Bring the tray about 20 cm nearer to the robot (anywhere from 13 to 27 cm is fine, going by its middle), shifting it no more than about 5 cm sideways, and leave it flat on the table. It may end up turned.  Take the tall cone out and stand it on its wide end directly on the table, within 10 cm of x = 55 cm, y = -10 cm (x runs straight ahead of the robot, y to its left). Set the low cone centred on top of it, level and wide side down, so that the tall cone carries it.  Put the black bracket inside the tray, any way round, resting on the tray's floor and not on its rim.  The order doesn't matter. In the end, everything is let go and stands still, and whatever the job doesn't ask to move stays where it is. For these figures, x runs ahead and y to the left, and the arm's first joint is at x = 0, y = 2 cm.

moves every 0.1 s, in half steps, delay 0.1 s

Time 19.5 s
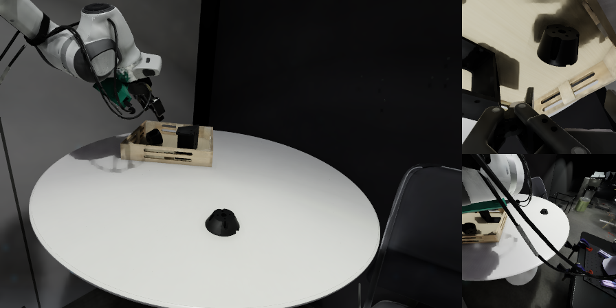C520 R441551456520579558423476560076e388466317

R487504517504516500500
R493504514502514500500
R499502514502510500500
R503500514502506498500
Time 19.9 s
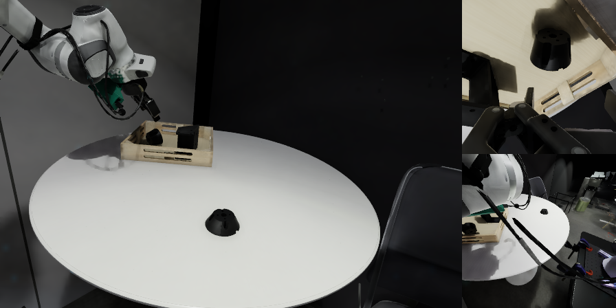C520 R438552456522579558427474563076e385467318

R507498512
R507498512
R505500512
R503500512
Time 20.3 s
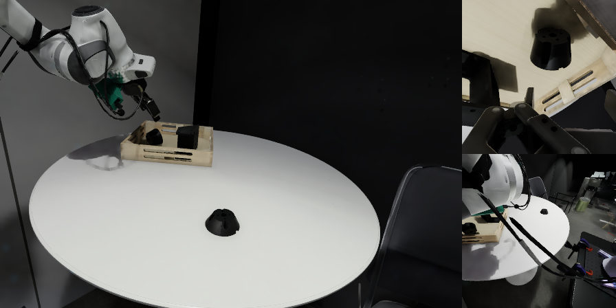C520 R439552456523578558427474564076e385467318

R501500512
R499498512
R501498508
R500498506
